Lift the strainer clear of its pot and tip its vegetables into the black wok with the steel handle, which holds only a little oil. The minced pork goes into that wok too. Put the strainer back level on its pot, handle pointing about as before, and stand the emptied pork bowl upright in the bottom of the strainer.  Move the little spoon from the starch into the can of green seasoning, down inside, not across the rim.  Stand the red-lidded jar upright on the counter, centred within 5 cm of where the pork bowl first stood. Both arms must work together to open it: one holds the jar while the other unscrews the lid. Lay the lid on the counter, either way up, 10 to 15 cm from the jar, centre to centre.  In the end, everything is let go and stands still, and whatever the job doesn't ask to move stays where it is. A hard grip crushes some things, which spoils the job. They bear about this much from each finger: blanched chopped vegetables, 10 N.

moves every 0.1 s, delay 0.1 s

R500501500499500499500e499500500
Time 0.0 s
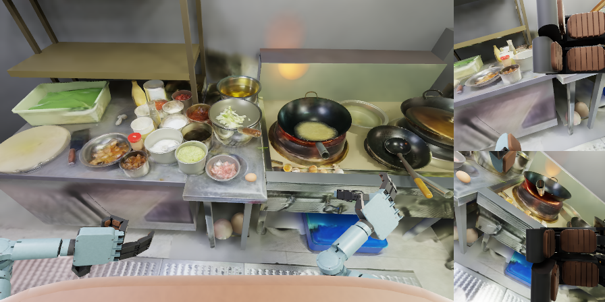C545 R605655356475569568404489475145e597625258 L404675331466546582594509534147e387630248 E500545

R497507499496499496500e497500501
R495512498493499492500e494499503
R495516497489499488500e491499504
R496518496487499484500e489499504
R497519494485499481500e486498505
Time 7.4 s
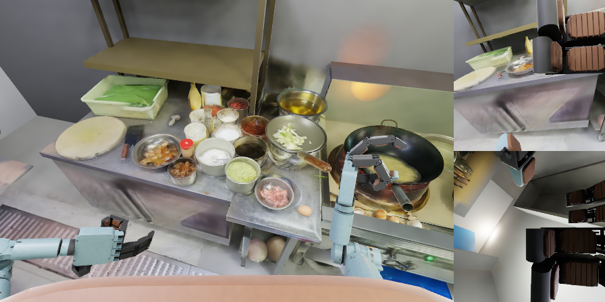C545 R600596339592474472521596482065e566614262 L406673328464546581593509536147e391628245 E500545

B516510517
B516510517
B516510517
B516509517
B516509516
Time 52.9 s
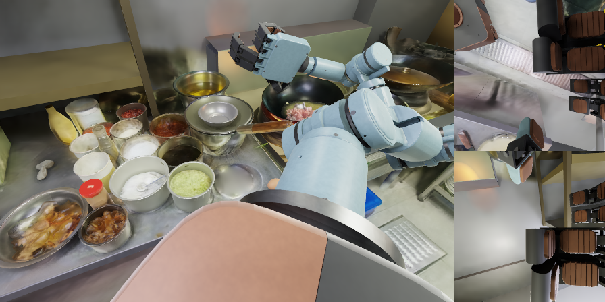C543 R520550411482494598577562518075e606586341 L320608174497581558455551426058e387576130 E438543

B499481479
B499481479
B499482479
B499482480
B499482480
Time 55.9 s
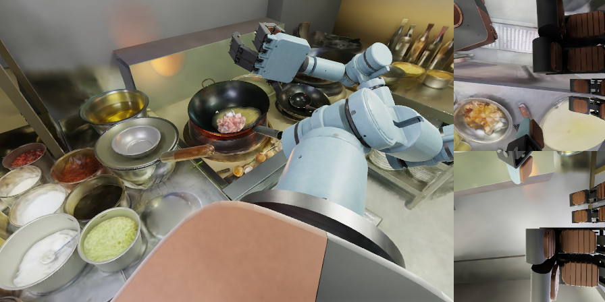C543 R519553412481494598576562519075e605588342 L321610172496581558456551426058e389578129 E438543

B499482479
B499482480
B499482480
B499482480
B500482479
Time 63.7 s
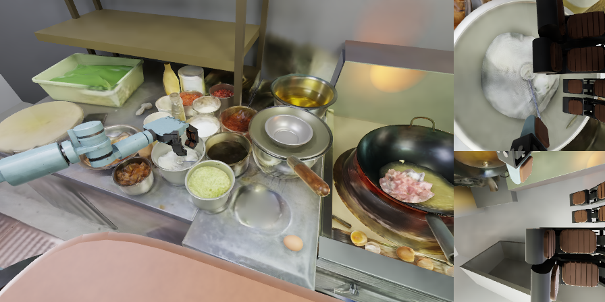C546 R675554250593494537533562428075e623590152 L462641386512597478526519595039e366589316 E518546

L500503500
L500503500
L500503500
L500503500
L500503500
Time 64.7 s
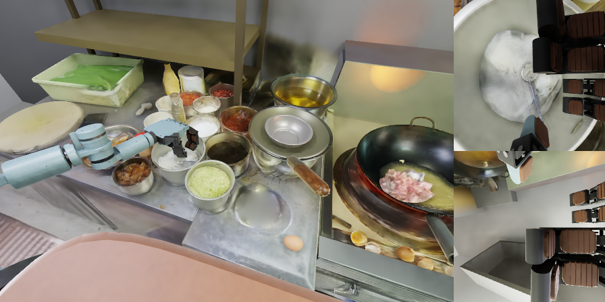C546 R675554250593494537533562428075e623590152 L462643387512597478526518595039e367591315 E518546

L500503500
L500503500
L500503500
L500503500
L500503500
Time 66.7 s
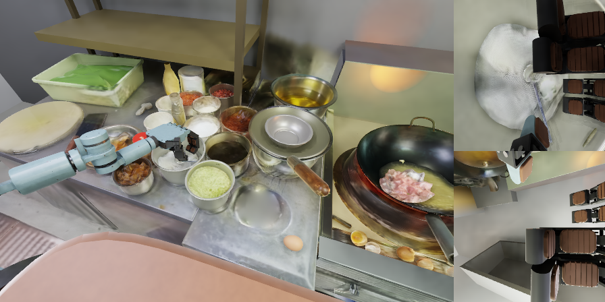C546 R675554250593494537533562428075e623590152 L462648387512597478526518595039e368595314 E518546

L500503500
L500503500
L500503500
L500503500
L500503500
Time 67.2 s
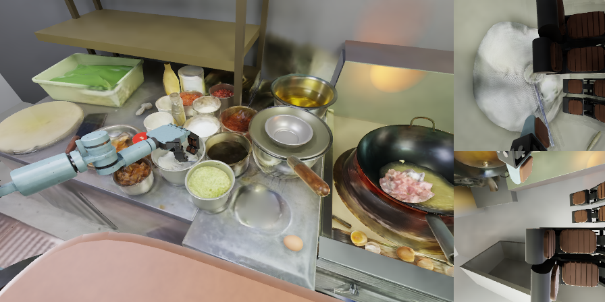C546 R675554250593494537533562428075e623590152 L462650387512597478526518595039e369596313 E518546

L500503500
L500503500
L500503500
L500503500
L500503500
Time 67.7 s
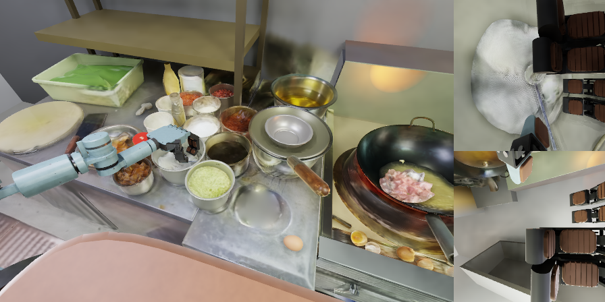C546 R675554250593494537533562428075e623590152 L462651387512597478526518595039e369597313 E518546

L500503499
L500503500
L500503500
L500503500
L500503500
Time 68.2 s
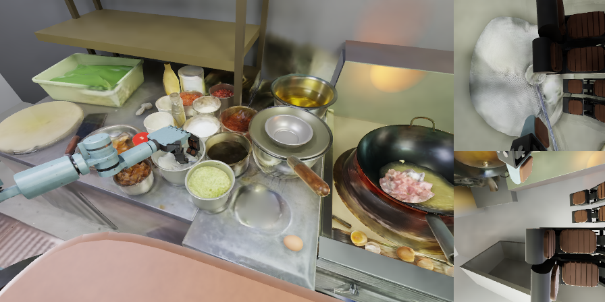C546 R675554250593494537533562428075e623590152 L462652387512597478526518595039e370598312 E518546

L500503500
L500503500
L500502500
L500502500
L500503500
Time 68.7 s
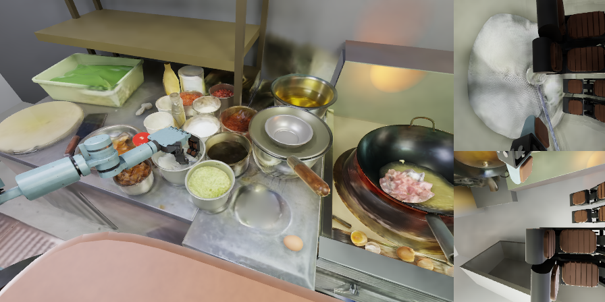C546 R675554250593494537533562428075e623590152 L462653387512597478526518595039e370599312 E518546

L500503500
L500503500
L500503500
L500503500
L500503499
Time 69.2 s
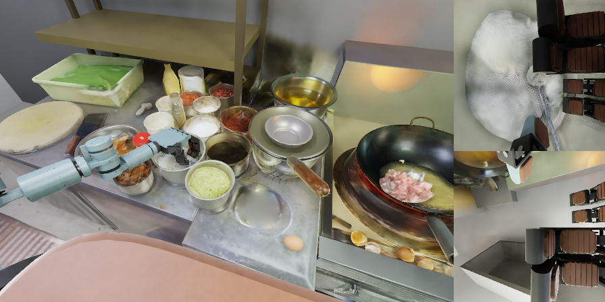C546 R675554250593494537533562428075e623590152 L462654387512597478526518595039e371600311 E518546

hold
hold
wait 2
L502503501501503499488
L505505502502507499488
L503505502501504500491
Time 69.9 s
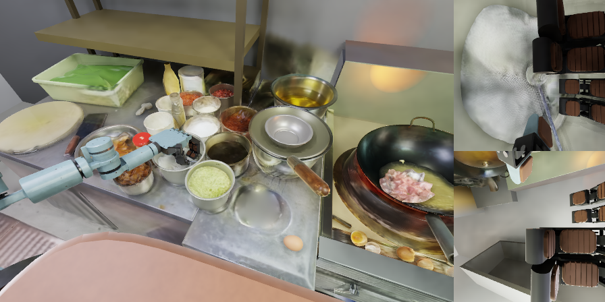C546 R675554250593494537533562428075e623590152 L463656387512597478530517594028e372601311 E518546

L501504502501500500493
L501503501500500500493
L500503500499500500494
L500502501500500500495
L501501501
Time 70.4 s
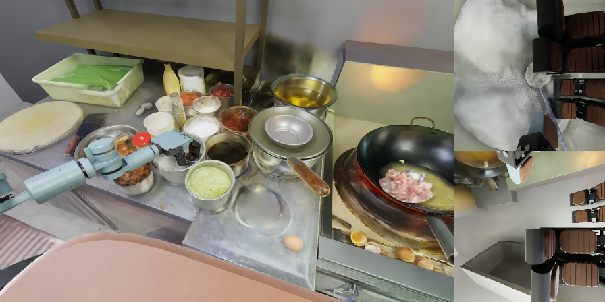C546 R675554250593494537533562428075e623590152 L463658388512597479532517593011e373603311 E518546

hold
hold
L500501500500500500491
L500501500500500500491
hold
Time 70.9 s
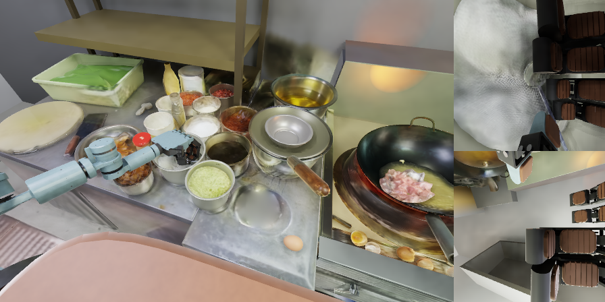C546 R675554250593494537533562428075e623590152 L463658388512597479532517593002e374603311 E518546

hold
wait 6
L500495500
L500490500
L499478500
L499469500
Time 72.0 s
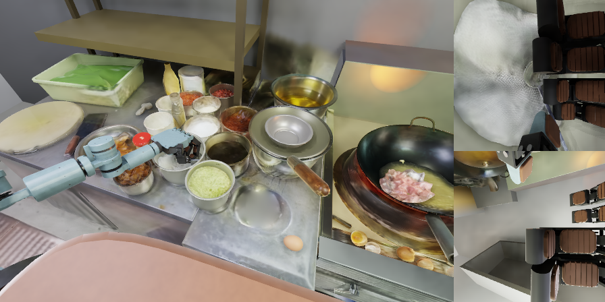C546 R675554250593494537533562428075e623590152 L464654388512597478532517593000e372600313 E518546

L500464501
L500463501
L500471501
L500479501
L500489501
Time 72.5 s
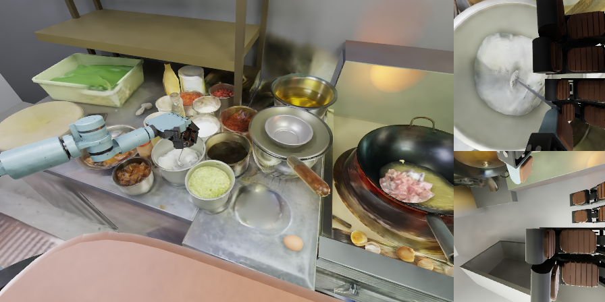C546 R675554250593494537533562428075e623590152 L464637388513597478532517593000e367586318 E518546

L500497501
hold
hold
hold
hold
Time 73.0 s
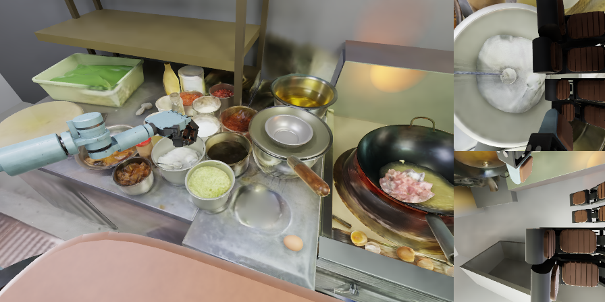C546 R675554250593494537533562428075e623590152 L464636388512597478532517593000e367583319 E518546

L498500499500498503514
L497500499500496506506
L494499498500492513506
L491499497499488519505
L491497496499487520511
L491497495500486521510e528505514
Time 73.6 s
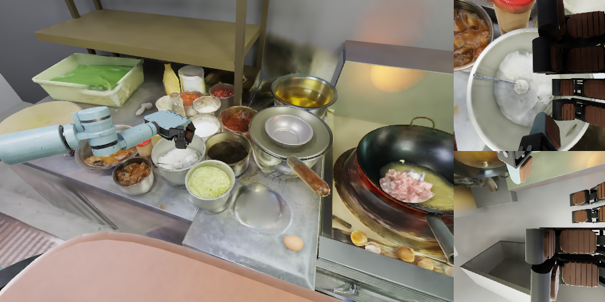C546 R675554249593494537533562428075e623590152 L459637387491597477511524597011e372577324 E518546

L492499495500486521511e535515512
L493503493498486520508
L491504494499486520500
L490505495500486520500e547518504
L490507495499487521500e547522499
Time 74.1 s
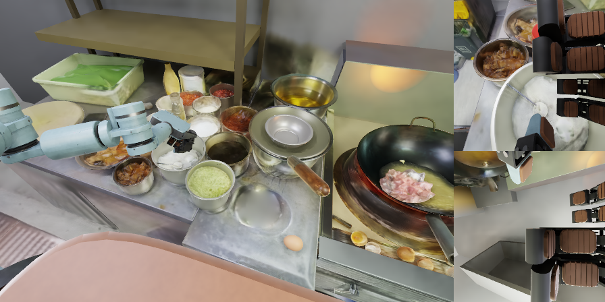C546 R675554249593494537533562428075e623590152 L451637385458586470474521594023e392580331 E518546

L491510493498487519500
L495506495500491513500
L498504497500494508500
L499502499500497504500e509508496
Le501507497
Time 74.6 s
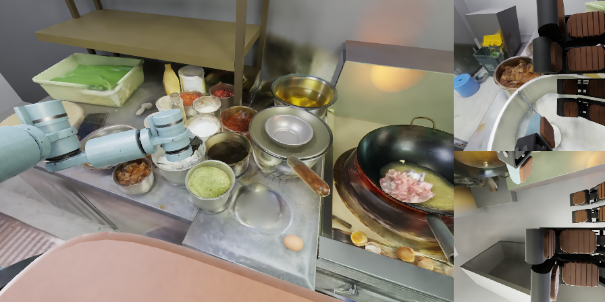C546 R675554249593494537533562428075e622590152 L447640383443572460453512587024e410586330 E518546

hold
hold
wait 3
L497507499
L495514497
L494519496499500499500
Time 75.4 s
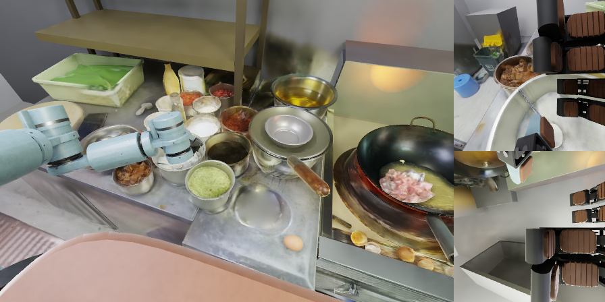C546 R675554249593494537533562428075e622590152 L446642382443572459452512587024e410589329 E518546

L493521495
L493519496e495515492
L496516497e497514493
L498512496
L498507498
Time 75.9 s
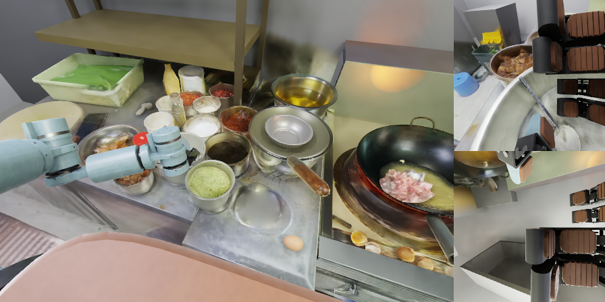C546 R675554249593494537533562428075e622590152 L444652381444572459453513587024e407594326 E518546

L498504500
hold
hold
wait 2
L499501499500500500496
L498503499
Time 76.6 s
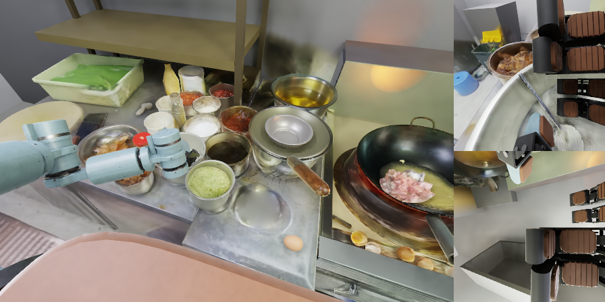C546 R675554249593494537533562428075e622590152 L443653380444572459452513587024e407595326 E518546

L498503500500500500494
L497503500
L498502500
hold
hold
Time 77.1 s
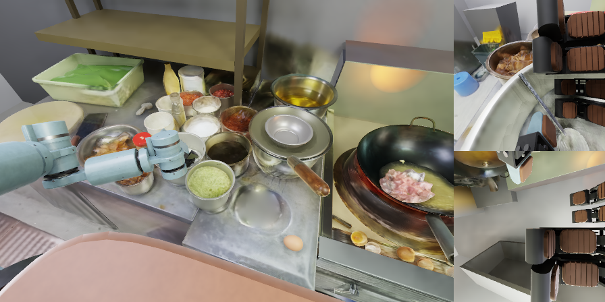C546 R675554249593494537533562428075e622590152 L442654380444572459452513587016e406596326 E518546

hold
L500500500500500500495
L500500500500500500495
hold
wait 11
L500500500500500500495
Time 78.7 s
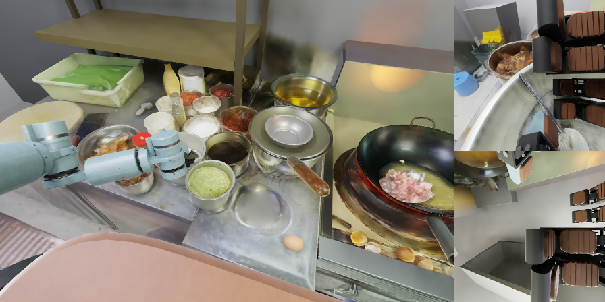C546 R675554249593494537533562428075e622590152 L442654380444572459452513587011e406596326 E518546

L500500500500500500495
hold
hold
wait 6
L501500500500500500506
L500500500500500500506
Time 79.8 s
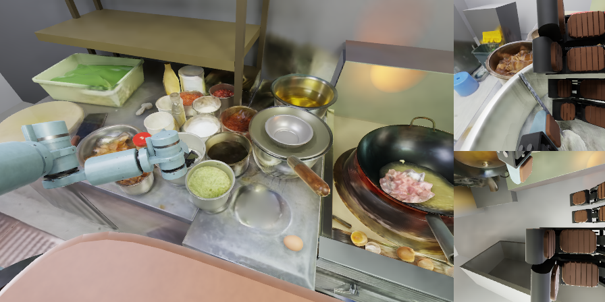C546 R675554249593494537533562428075e622590152 L442654380444572459452513587006e406596326 E518546

hold
hold
hold
hold
L500501499
hold
L499501500
L499502500
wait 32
L500500500500500500495
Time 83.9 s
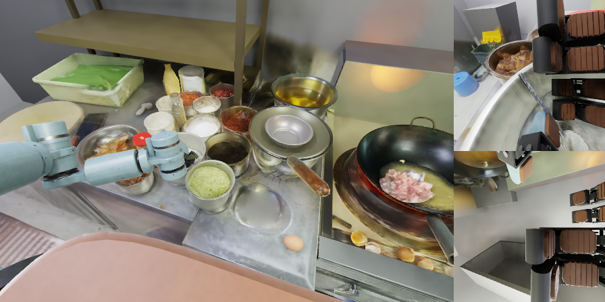C546 R675554249593494537533562428075e622590152 L442654380444572459453513587008e406596325 E518546

L500500500500500500495
hold
hold
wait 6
L501496500
L502492501
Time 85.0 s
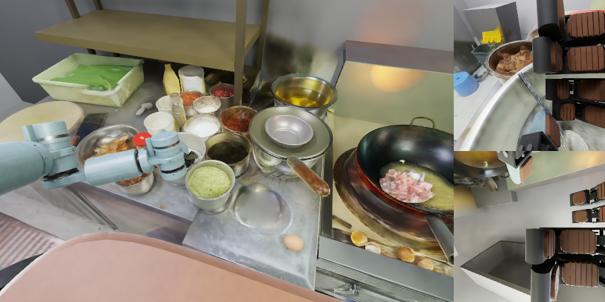C546 R675554249593494537533562428075e622590152 L442654380444572459452513587003e406595326 E518546

L504484503
L506477504
L508472506
L509469506
L509468506
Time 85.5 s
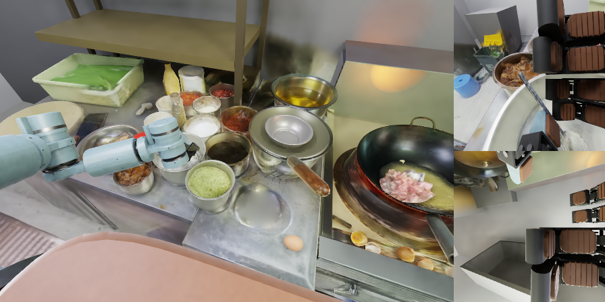C546 R675554249593494537533562428075e622590152 L444644382443571459452513587003e407591328 E518546

L509469506
L506478505
L504486504
L502493502
hold
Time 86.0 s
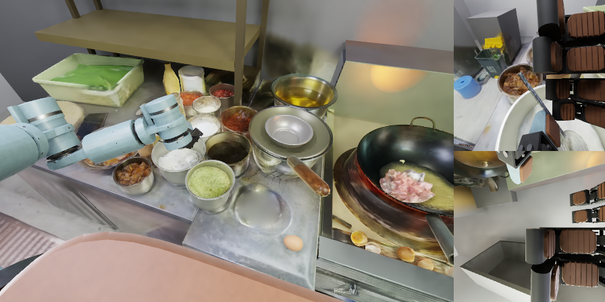C546 R675554249593494537533562428075e622590152 L447632384444572459453513587003e410585331 E518546

hold
hold
L506500495501502499500
L511500491501503497500
L523501482501506494500
L533500474503508491500
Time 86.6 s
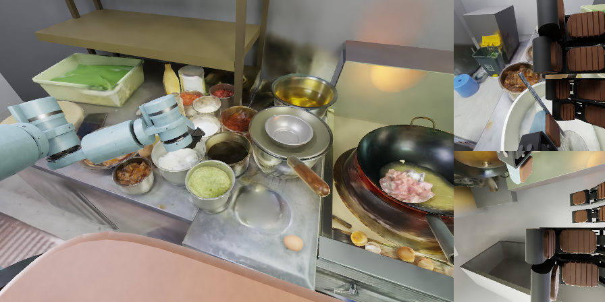C546 R675554249593494537533562428075e622590152 L452630381445575462456513589003e411585331 E518546

L538500469503510490500
L542500467503511489500e509519490
L542500467503511489500e511521488
L542501465503511488500
L535506471503509490500
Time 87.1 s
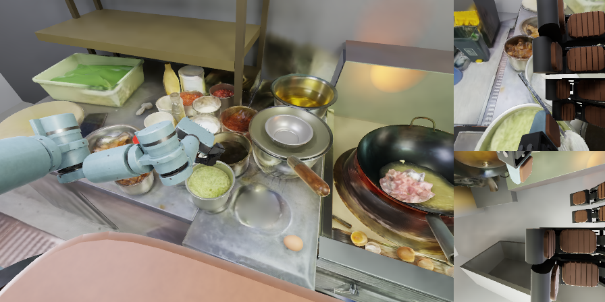C546 R675554249593494537533562428075e622590152 L474630364457587477477514596003e415593326 E518546

L528513477502508492500
L516523486501505496500
L505532494
L501529498
L500523499
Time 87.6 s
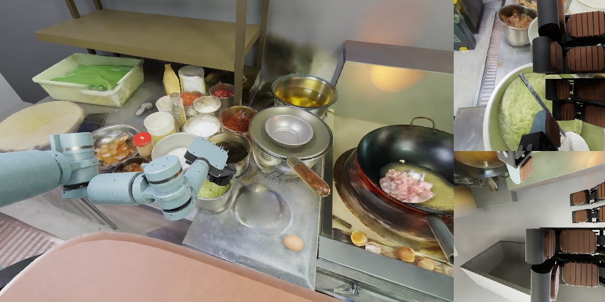C546 R675554249593494537533562428075e622590152 L484641356464592483487513598003e416600321 E518546

L499516499
L499509499
L500504500
hold
hold
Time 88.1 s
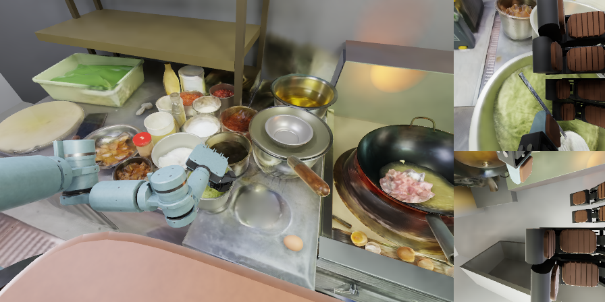C546 R675554249593494537533562428075e622590152 L484646356463591483487513598003e416603319 E518546

hold
L500500500500500500524
L500500500500500500524
L500500500500500500511
hold
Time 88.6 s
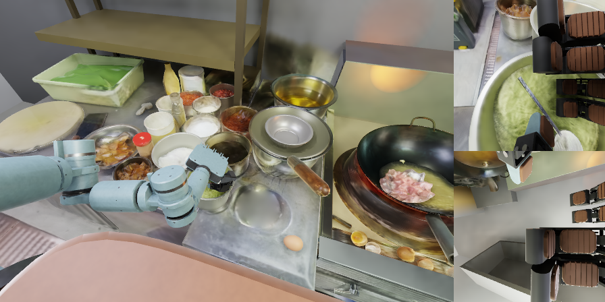C546 R675554249593494537533562428075e622590152 L484647356463591483487513598022e416603319 E518546

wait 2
L500492499
L501484499
L500466501
L499450501
L486456511504494496510
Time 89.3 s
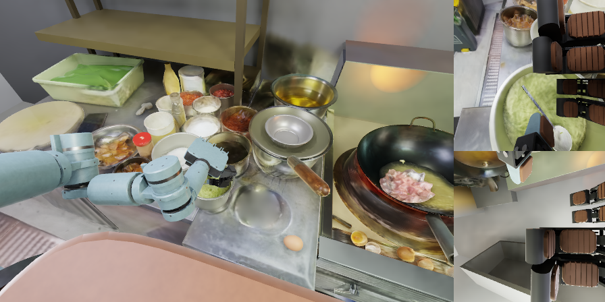C546 R675554249593494537533562428075e622590152 L484636355462591482487514598022e416599322 E518546

L473466520507488494510
L457479529508483493519
L446488536511480491516
L442492537511479492522
L442492537511479491517
